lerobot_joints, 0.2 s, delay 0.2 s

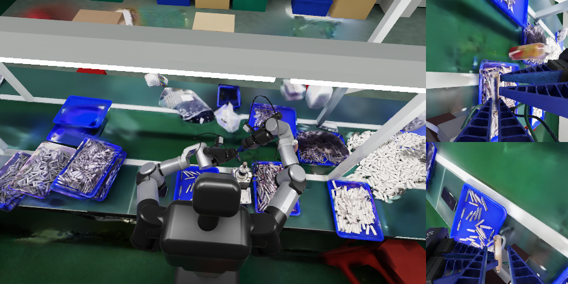R joints -79 -50 44 -50 -110 92 -99, 479 -146 242, -1 63 -78, 43 -70 -57, 28. L joints -66 31 -47 -100 52 58 2, 451 -140 229, 43 -65 -62, 6 -67 74, 10. Camera -183 -10 1378, 53 1 -85, 6 -100 3
{"right_j1.pos": -79.3, "right_j2.pos": -50.4, "right_j3.pos": 44.5, "right_j4.pos": -50.0, "right_j5.pos": -109.8, "right_j6.pos": 91.5, "right_j7.pos": -99.4, "right_grip.pos": 27, "left_j1.pos": -66.1, "left_j2.pos": 30.7, "left_j3.pos": -47.5, "left_j4.pos": -100.0, "left_j5.pos": 51.7, "left_j6.pos": 57.8, "left_j7.pos": 1.7, "left_grip.pos": 10}

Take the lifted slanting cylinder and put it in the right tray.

{"right_j1.pos": -78.1, "right_j2.pos": -49.9, "right_j3.pos": 44.7, "right_j4.pos": -51.4, "right_j5.pos": -109.5, "right_j6.pos": 90.0, "right_j7.pos": -98.9, "right_grip.pos": 0, "left_j1.pos": -66.1, "left_j2.pos": 30.7, "left_j3.pos": -47.5, "left_j4.pos": -100.0, "left_j5.pos": 51.7, "left_j6.pos": 57.8, "left_j7.pos": 1.7, "left_grip.pos": 0}
